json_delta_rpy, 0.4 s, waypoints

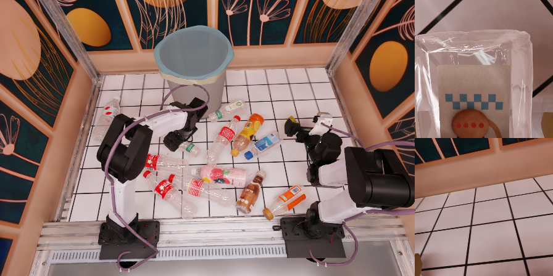R 362 -325 126, 99 3 -15, 0 -98 -18, 97. L 353 152 32, 23 28 -93, 76 -65 -1, 77. Camera -107 26 855, 49 1 -87, -2 -100 -2

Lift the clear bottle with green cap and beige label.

{"right": {"position": {"x": -3.3, "y": 5.1, "z": 7.5}, "rotation": {"roll": 0.1, "pitch": -1.1, "yaw": 2.3}}, "left": {"position": {"x": 6.6, "y": 4.3, "z": -7.9}, "rotation": {"roll": -0.4, "pitch": -0.5, "yaw": -1.1}}}
